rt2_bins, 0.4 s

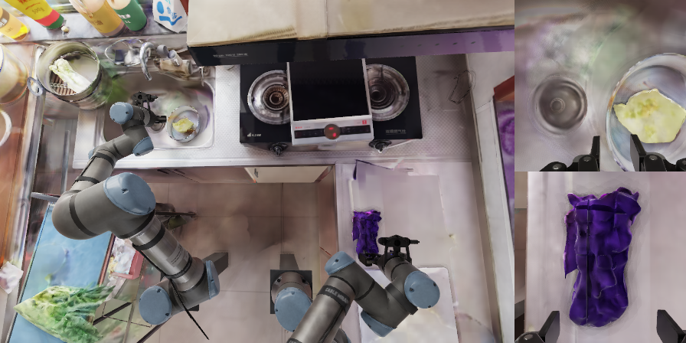R 161 -520 279, 17 0 -99, 0 -100 0, 87. L 717 370 146, 25 0 -97, -1 -100 0, 30. Camera 282 -189 1309, 16 9 -98, 0 -100 -9

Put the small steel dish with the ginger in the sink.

0 126 128 151 128 128 128 0 120 128 168 128 128 128 166
